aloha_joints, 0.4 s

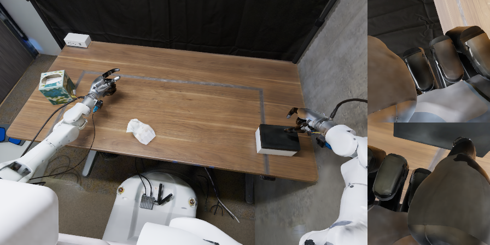R joints -61 -78 0 -63 -5 33 17, 513 -590 135, 8 25 -97, -97 25 -2, 58, tips -26 -134 242, -25 -204 243, -3 -143 149, 20 -139 146, 38 -146 136. L joints 48 31 22 -74 -39 -15 1, 660 205 143, 51 -84 18, 80 39 -45, 95, tips -32 111 242, -35 223 241, -4 148 150, 15 150 144, 34 154 132. Camera 31 -214 876, 50 8 -87, 16 -99 0
[0.841, 0.534, 0.389, -1.284, -0.689, -0.254, 0.019, 1.00, -0.032, 0.111, 0.242, -0.035, 0.223, 0.241, -0.004, 0.148, 0.150, 0.015, 0.150, 0.144, 0.034, 0.154, 0.132, -1.057, -1.369, -0.006, -1.100, -0.092, 0.574, 0.298, 0.61, -0.026, -0.134, 0.242, -0.025, -0.204, 0.243, -0.003, -0.143, 0.149, 0.020, -0.139, 0.146, 0.038, -0.146, 0.136]

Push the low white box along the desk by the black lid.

[0.841, 0.534, 0.389, -1.284, -0.689, -0.254, 0.019, 1.00, -0.032, 0.111, 0.242, -0.035, 0.223, 0.241, -0.004, 0.148, 0.150, 0.015, 0.150, 0.144, 0.034, 0.154, 0.132, -1.097, -1.361, 0.109, -1.088, -0.308, 0.618, 0.301, 0.63, -0.026, -0.134, 0.242, -0.025, -0.204, 0.243, -0.003, -0.143, 0.149, 0.020, -0.139, 0.146, 0.038, -0.146, 0.136]
